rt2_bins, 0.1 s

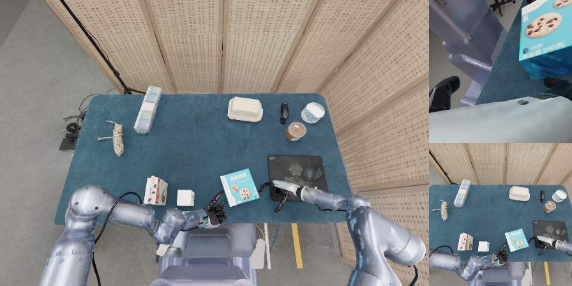R 272 -274 56, -60 71 -38, 76 36 -53, 100, tips -1 71 139, -8 158 142, -18 87 88, -34 86 78, -50 86 70. L 278 -74 76, 79 -58 -22, -34 -11 -93, 94, tips -8 75 135, 0 155 141, 15 84 91, 30 86 77, 46 87 67. Camera 235 -35 856, 36 0 -93, 1 -100 0

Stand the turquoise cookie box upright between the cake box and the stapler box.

0 127 131 128 128 128 128 0 128 128 128 128 128 128 128 128 128 128 128 128 128 128 128 129 125 128 128 128 128 0 128 128 128 128 128 128 128 128 128 128 128 128 128 128 128
